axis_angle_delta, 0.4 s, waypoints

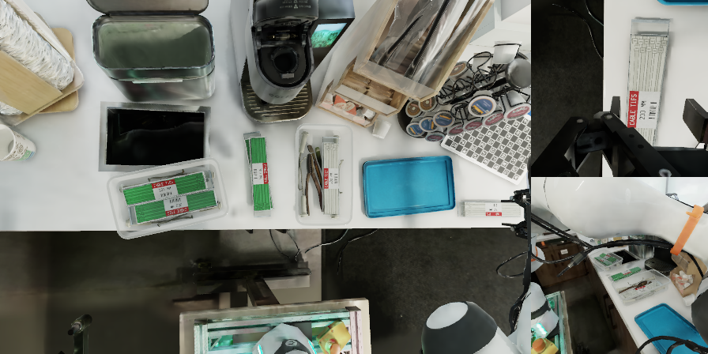R 388 -621 98, 0 -2 -100, 100 -3 0, 62. Camera 447 205 891, 6 -16 -98, -2 -99 16

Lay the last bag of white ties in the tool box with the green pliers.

position: 0.7 -3.4 -2.7; rotation: 0.64 -0.01 0.77 1.1; gripper: 6.3
